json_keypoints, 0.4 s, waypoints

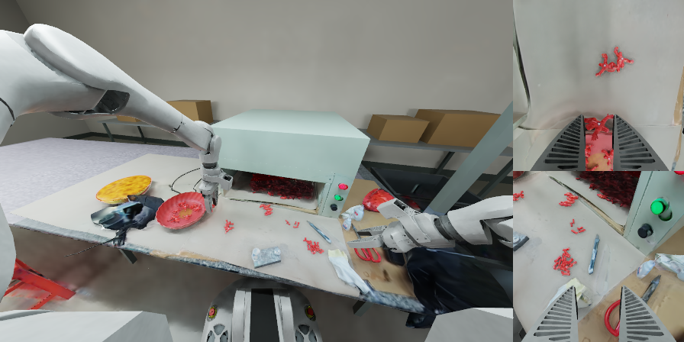R 225 -359 98, 46 33 -82, 58 -82 0, 72. L 410 241 85, 4 13 -99, -97 24 0, 46. Base. Camera -119 25 594, 87 0 -50, 0 -100 0
{"right": {"points": [170.3, -398.5, 197.0, 198.9, -321.6, 98.1, 252.1, -396.5, 97.9]}, "left": {"points": [405.4, 226.4, 203.7, 377.6, 249.3, 84.6, 441.8, 233.5, 84.9]}, "base": [0.0, 0.0, 0.000]}

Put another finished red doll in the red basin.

{"right": {"points": [170.3, -398.5, 196.9, 198.9, -321.7, 98.0, 251.9, -396.4, 97.8]}, "left": {"points": [418.5, 318.7, 226.2, 397.2, 308.1, 104.8, 457.1, 315.6, 108.7]}, "base": [0.0, -0.1, -0.001]}
